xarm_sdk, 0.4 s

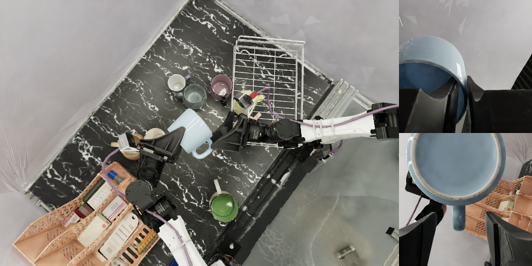R 299 -16 315, 80 55 23, 37 -17 -91, 60. L 381 25 386, 33 -94 5, 17 11 98, 6. Camera 278 68 1057, 9 -10 -99, -78 -62 0
right.set_servo_cartesian([299.5, -15.9, 315.2, -76.0, -19.9, -60.2])
right.set_gripper_position(559)
left.set_servo_cartesian([380.7, 24.9, 385.8, 87.2, 11.1, 18.5])
left.set_gripper_position(60)

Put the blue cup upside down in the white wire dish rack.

right.set_servo_cartesian([309.2, -2.2, 323.7, -73.8, -19.3, -61.6])
right.set_gripper_position(557)
left.set_gripper_position(0)
